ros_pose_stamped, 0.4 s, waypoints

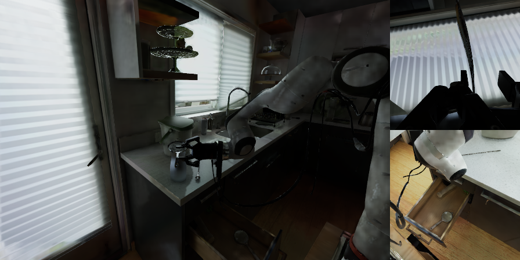R 595 286 180, 43 90 2, 13 -9 99, 45. Camera 56 608 466, 76 -58 -28, -60 -80 2
pose: {position: {x: 0.5950, y: 0.2856, z: 0.1802}, orientation: {x: 0.204, y: 0.668, z: 0.708, w: 0.104}}
gripper: {position: 0.0448}

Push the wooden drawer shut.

pose: {position: {x: 0.5971, y: 0.2856, z: 0.1808}, orientation: {x: 0.203, y: 0.669, z: 0.707, w: 0.104}}
gripper: {position: 0.0446}
